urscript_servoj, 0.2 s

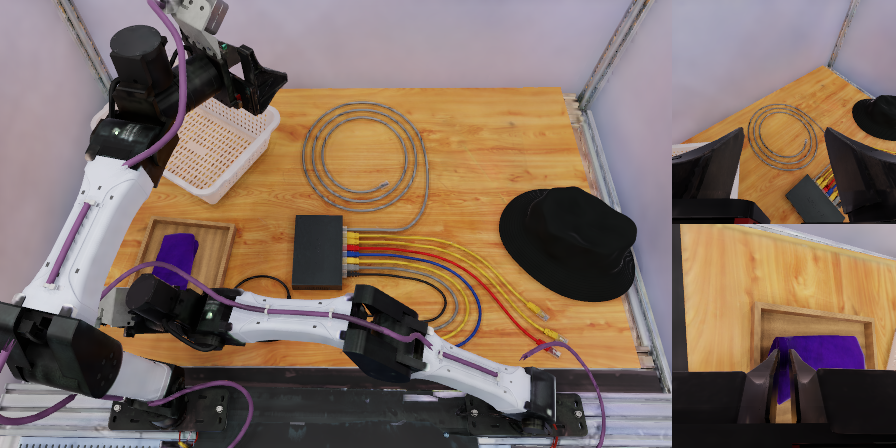R joints 79 152 131 -10 9 -23, 169 366 74, 31 80 -51, 91 -10 40, 9. L joints -12 82 86 -9 28 -3, 417 134 413, 76 -65 -8, -64 -76 9, 84. Camera -165 8 958, 50 1 -87, 1 -100 -1
servoj([1.3801, 2.6449, 2.2811, -0.1798, 0.1572, -0.3949]) # right
rq_move(228) # right
servoj([-0.2091, 1.4256, 1.5072, -0.1625, 0.4964, -0.0441]) # left
rq_move(1) # left

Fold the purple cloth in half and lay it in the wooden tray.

servoj([1.3835, 2.7145, 2.3543, -0.2638, 0.1974, -0.4029]) # right
rq_move(255) # right
